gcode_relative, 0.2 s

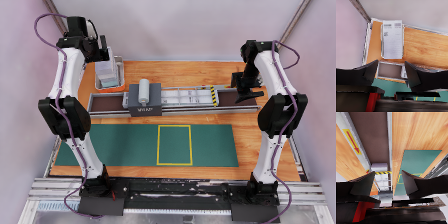R 411 -255 148, -1 -10 -99, -100 -8 2, 85. L 512 380 244, 70 14 -70, 20 -98 0, 85. Camera -111 20 855, 50 4 -86, 5 -100 -2

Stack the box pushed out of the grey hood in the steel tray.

T1 G91 G1 X0.0 Y0.0 Z0.0 A0.0 B0.0 C0.0 S85.7
T2 G91 G1 X-10.5 Y-1.6 Z0.2 A-0.1 B0.4 C0.0 S85.8
